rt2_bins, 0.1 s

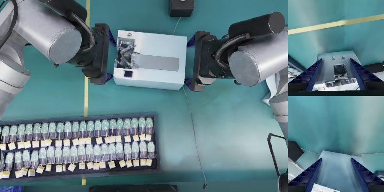R 477 -184 37, 24 26 -93, -97 9 -22, 85. L 483 22 48, 10 -28 -96, 99 -9 13, 82. Camera 279 -46 699, 16 -3 -99, -1 -100 3

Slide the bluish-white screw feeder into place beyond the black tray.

0 128 129 129 128 128 128 47 128 126 129 128 128 128 51
